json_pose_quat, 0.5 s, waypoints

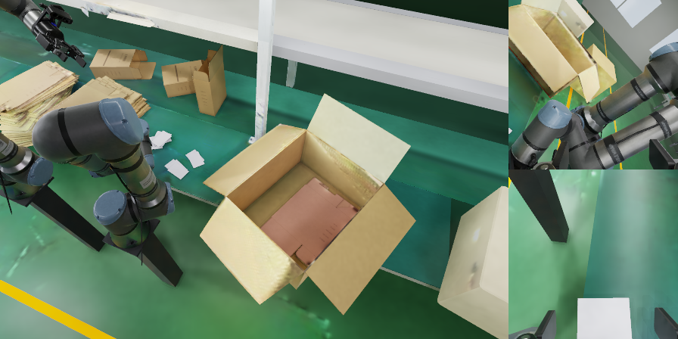R 263 -105 27, -6 42 -91, 99 14 0, 87. L 329 -19 497, -33 -89 -32, -67 -1 74, 75. Camera -237 -911 1115, 52 22 -83, 38 -92 0
{"right": {"position": [0.263, -0.105, 0.027], "rotation": [0.165, -0.641, -0.736, -0.141], "gripper": 0.087}, "left": {"position": [0.329, -0.019, 0.497], "rotation": [0.577, 0.706, -0.401, 0.092], "gripper": 0.075}}

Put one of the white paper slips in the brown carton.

{"right": {"position": [0.263, -0.105, 0.024], "rotation": [0.165, -0.640, -0.737, -0.142], "gripper": 0.061}, "left": {"rotation": [0.576, 0.706, -0.401, 0.092]}}
